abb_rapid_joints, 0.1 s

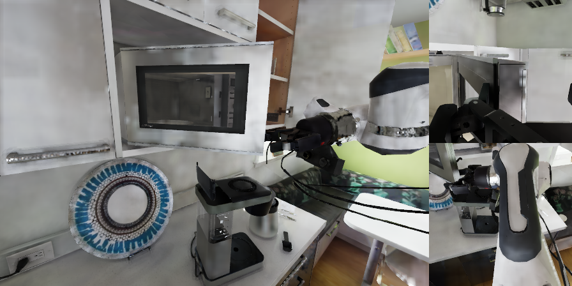R joints -31 -50 28 -134 99 100 -87, 420 302 560, 37 90 -22, -92 38 0, 87. Camera 137 613 647, 83 -52 -21, -53 -85 3
MoveAbsJ [-31.5,-50.2,28.4,-134.1,99.4,100.3,-87.1], vmax, fine, tool0;
g_MoveTo 87.4;

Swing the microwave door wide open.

MoveAbsJ [-28.2,-52.2,28.1,-135.7,99.7,100.3,-86.4], vmax, fine, tool0;
g_MoveTo 87.5;
